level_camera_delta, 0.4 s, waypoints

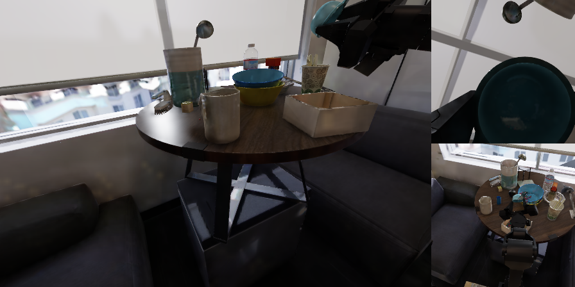R 235 -40 422, -66 -19 72, -72 41 -55, 55. Camera 175, -3 47 88, 100 6 0

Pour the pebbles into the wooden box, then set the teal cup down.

R541505539513519433487
